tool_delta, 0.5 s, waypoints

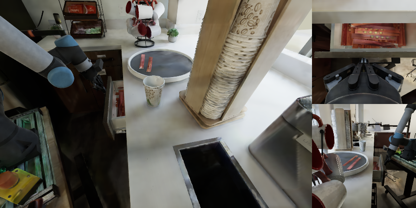R -297 455 598, 31 95 7, 22 0 -98, 1. Camera 403, 2 68 73, 100 -2 0

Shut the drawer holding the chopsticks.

R535502516500517500499
